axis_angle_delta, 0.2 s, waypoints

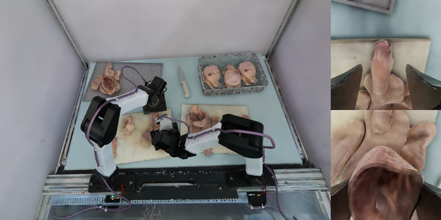R 210 68 27, 76 31 -57, 36 -93 -2, 76. L 350 106 46, 44 1 -90, 10 -99 4, 63. Camera -200 16 931, 53 4 -85, -2 -100 -6

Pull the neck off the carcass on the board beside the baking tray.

right position: -1.5 -1.3 -2.2; rotation: -0.76 0.55 0.35 7.2; gripper: 5.4
left position: -0.8 0.2 -1.7; rotation: 0.82 0.57 0.00 2.4; gripper: 6.2
